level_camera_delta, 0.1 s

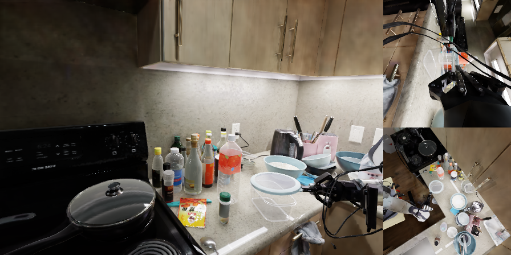R 434 357 637, -96 12 26, -10 -99 7, 3. Camera 490, 0 20 98, 100 -2 0

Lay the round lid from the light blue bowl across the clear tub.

R500502503505498502497
